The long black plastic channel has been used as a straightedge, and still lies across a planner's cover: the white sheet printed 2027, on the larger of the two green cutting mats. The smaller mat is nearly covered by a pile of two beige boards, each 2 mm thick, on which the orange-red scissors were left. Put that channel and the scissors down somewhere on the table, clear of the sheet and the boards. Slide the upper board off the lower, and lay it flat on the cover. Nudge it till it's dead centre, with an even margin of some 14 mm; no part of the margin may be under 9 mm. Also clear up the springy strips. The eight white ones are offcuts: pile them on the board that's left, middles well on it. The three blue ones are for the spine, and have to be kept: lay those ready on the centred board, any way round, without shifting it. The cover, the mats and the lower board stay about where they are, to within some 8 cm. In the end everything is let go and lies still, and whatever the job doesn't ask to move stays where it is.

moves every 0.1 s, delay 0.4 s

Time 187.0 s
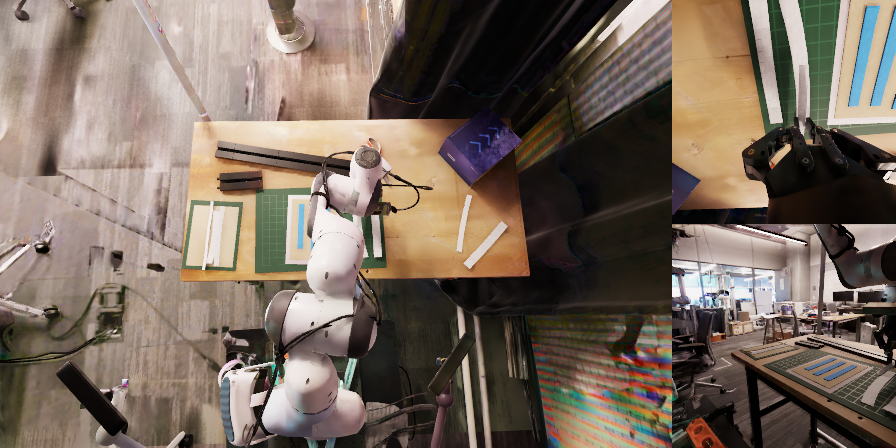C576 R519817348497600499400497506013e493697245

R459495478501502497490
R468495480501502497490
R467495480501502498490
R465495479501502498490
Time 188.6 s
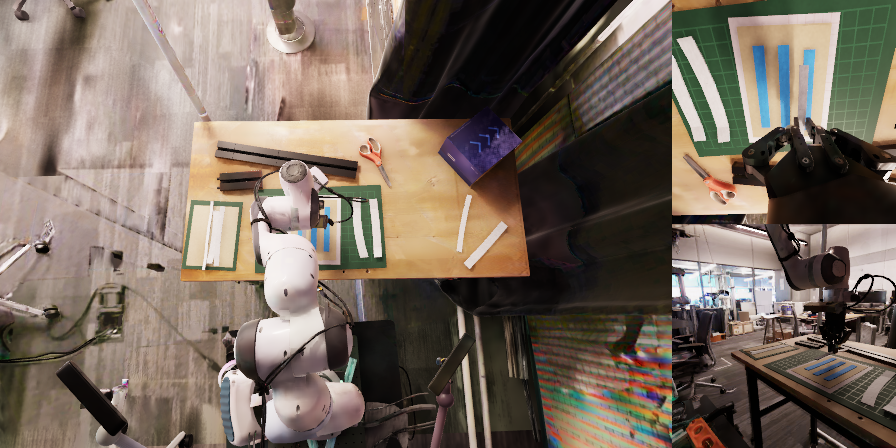C576 R471817337498600499400498505013e480690236

R463497481501502498490
R472497482501502498490
R471496482501502497490
R470496482501502497490
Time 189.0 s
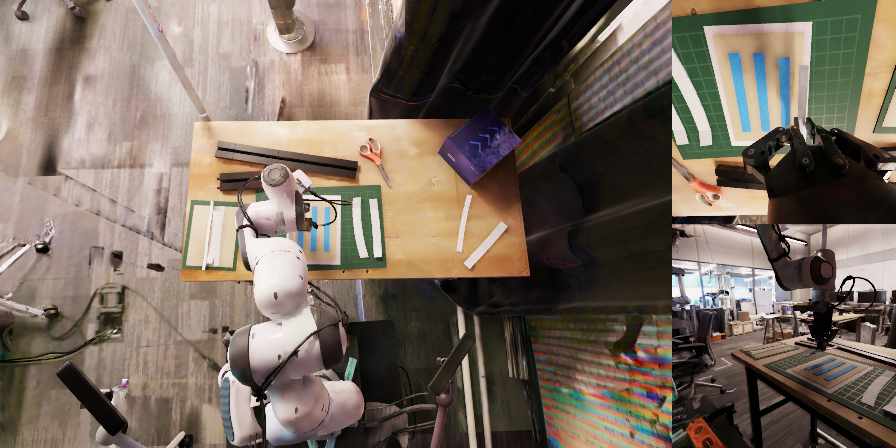C576 R461817335498600499400498505013e478690235

R464496481501502497490
R473496483501501497490
R471496484501501497490
R470496485501502497490
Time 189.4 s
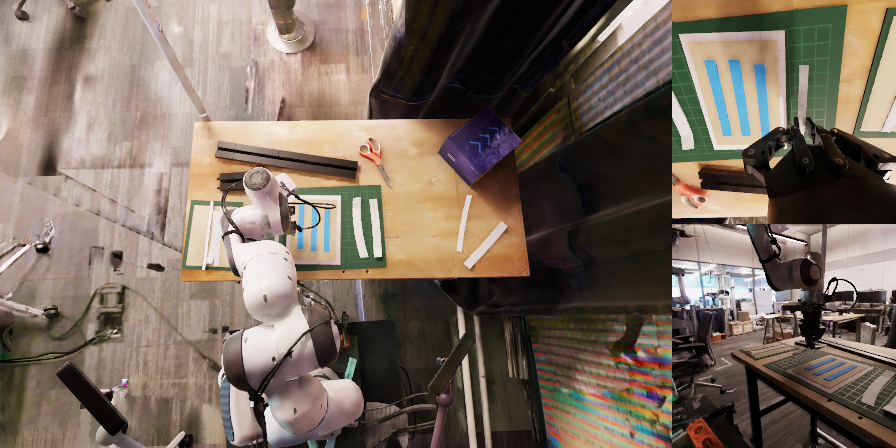C576 R449817332497600499400498504013e475690234

R467496486501502497490
R472496488501502497490
R476497490501502497490
R480498492501502497490
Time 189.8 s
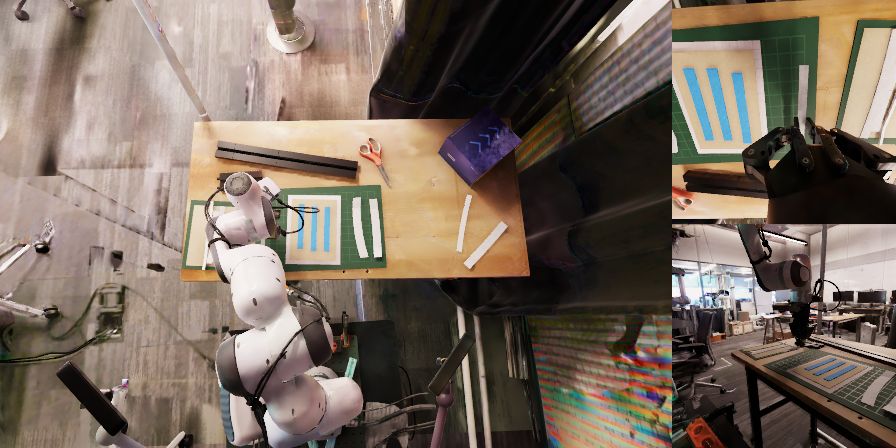C576 R438817328498600499400498503013e472690233

R484499493500502497490
R486500494500502497490
R489500495500502497490
R491501496500502497490
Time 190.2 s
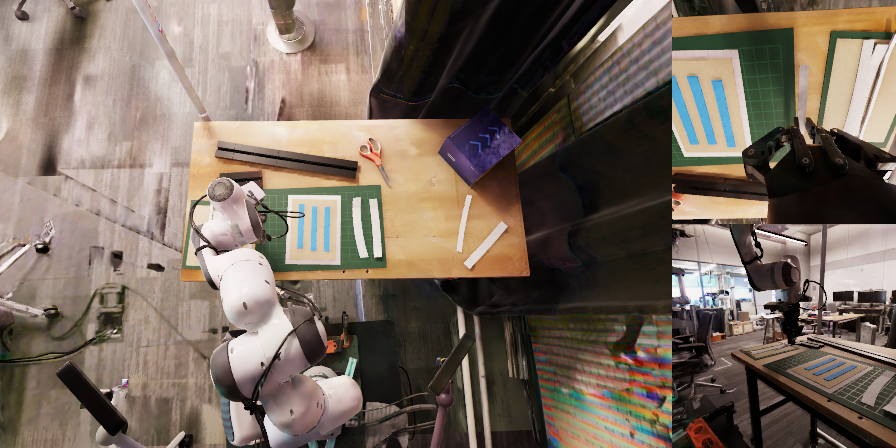C576 R427816325497600500400497503013e470690232

R493501496500502496490
R494501496500502496490
R494501496500502496490
R494500495499502496490
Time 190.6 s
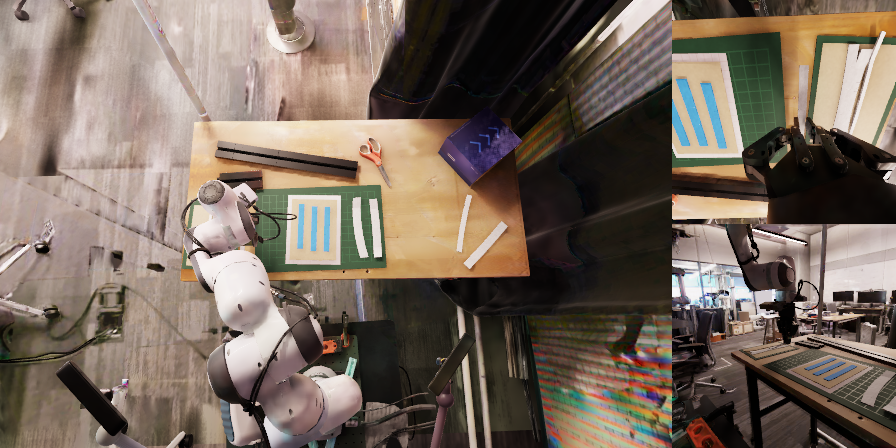C576 R421816324497600500400497503013e468690232

R497500496499502496490
R500500497500502497490
R503500497500503497490
R504501497500503497490
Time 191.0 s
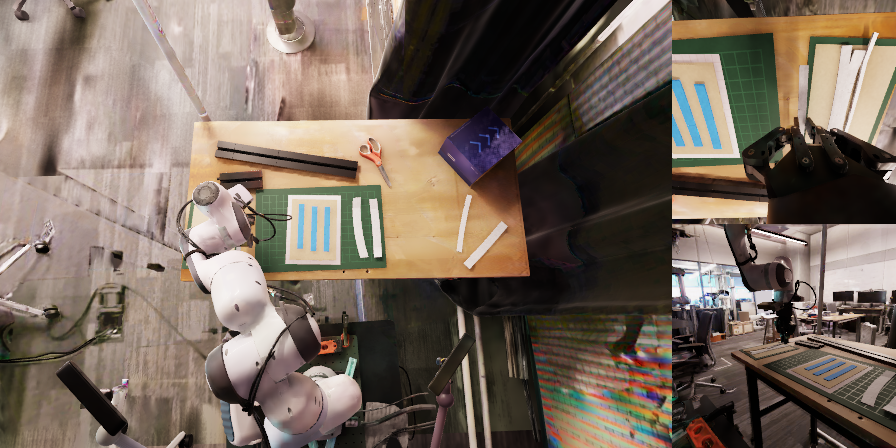C576 R418816323497600500400497502013e467690232

R504501497500502497490
R504501497500502497490
R503501497500502497490
R502500497
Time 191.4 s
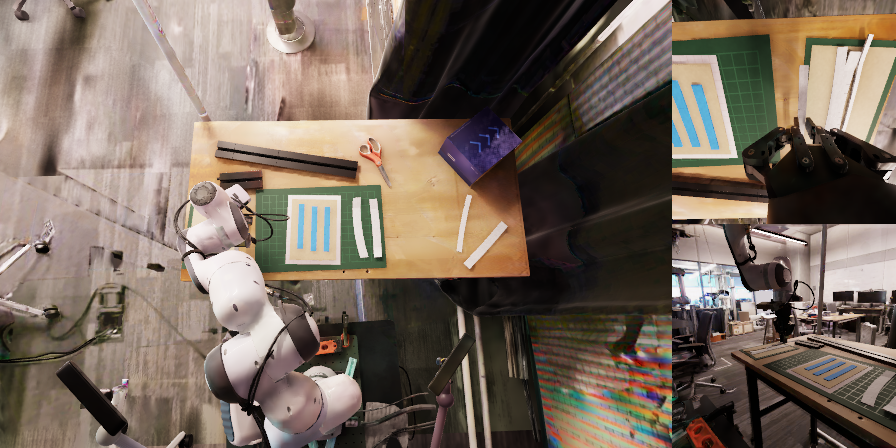C576 R417816323497600500400497503013e467691232

R501500498
hold
hold
R502499500
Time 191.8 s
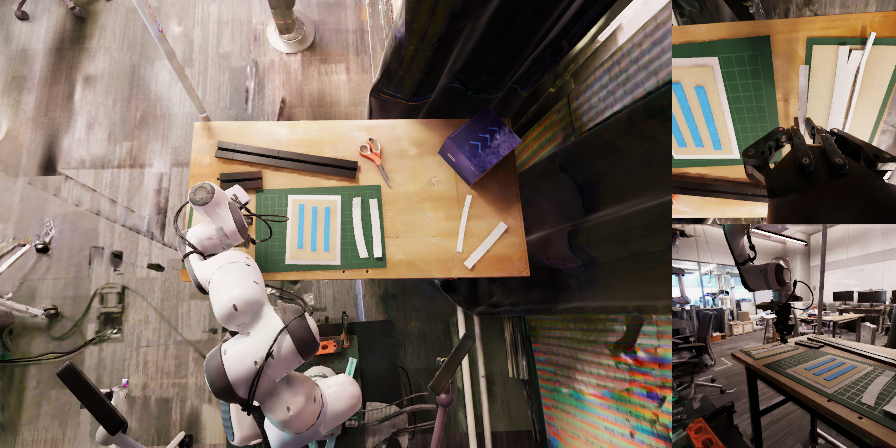C576 R418816323499600500400499504013e467691232

hold
hold
hold
hold
